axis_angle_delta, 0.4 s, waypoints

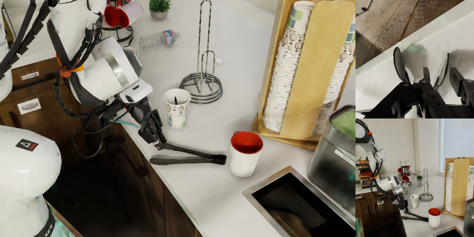R 436 22 31, 8 -52 -85, 84 49 -22, 34. Camera -74 -494 768, 56 50 -66, 66 -75 0

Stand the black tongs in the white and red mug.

position: 0.7 0.0 -0.8; rotation: -0.09 -0.57 -0.82 1.4; gripper: 3.3
